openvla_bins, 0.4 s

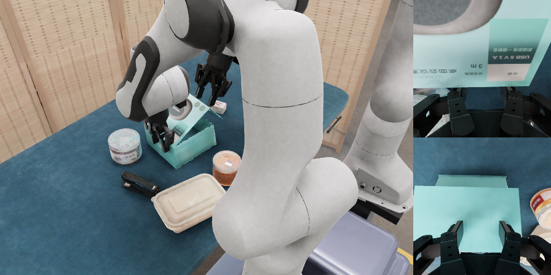R -4 -126 1132, -34 85 40, 65 52 -55, 48. L -141 17 1094, 3 74 67, 65 50 -57, 47. Camera 820, 0 -75 -66

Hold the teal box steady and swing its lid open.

127 127 126 129 128 128 145 128 128 128 128 128 128 142
